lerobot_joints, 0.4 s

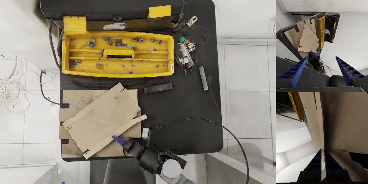R joints 13 -31 50 -97 -109 11 -100, 153 31 25, 46 74 -49, -41 -31 -86, 12. L joints 64 53 -38 -102 22 -64 11, 19 222 187, 90 -33 -29, 31 1 95, 102. Camera 304 5 851, 6 -9 -99, 0 -100 9
{"right_j1.pos": 12.8, "right_j2.pos": -31.2, "right_j3.pos": 49.5, "right_j4.pos": -96.9, "right_j5.pos": -109.0, "right_j6.pos": 10.9, "right_j7.pos": -100.0, "right_grip.pos": 11, "left_j1.pos": 64.2, "left_j2.pos": 52.6, "left_j3.pos": -37.6, "left_j4.pos": -102.4, "left_j5.pos": 22.3, "left_j6.pos": -64.1, "left_j7.pos": 10.5, "left_grip.pos": 99}

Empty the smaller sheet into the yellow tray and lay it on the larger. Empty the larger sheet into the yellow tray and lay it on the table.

{"right_j1.pos": 17.2, "right_j2.pos": -33.5, "right_j3.pos": 46.0, "right_j4.pos": -99.5, "right_j5.pos": -110.3, "right_j6.pos": 14.7, "right_j7.pos": -103.1, "right_grip.pos": 14, "left_j1.pos": 64.2, "left_j2.pos": 52.6, "left_j3.pos": -37.6, "left_j4.pos": -102.4, "left_j5.pos": 22.3, "left_j6.pos": -64.1, "left_j7.pos": 10.5, "left_grip.pos": 100}
